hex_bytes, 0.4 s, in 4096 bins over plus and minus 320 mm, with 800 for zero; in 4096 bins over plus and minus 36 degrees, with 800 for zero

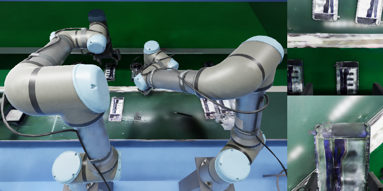R 45 890 658, -1 100 0, -75 -1 66, 76. L -197 757 707, 0 100 0, -100 0 -1, 88. Camera 928, 1 84 54, 100 -1 0

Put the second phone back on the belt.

6A487383681280545A96B800800800800800800000
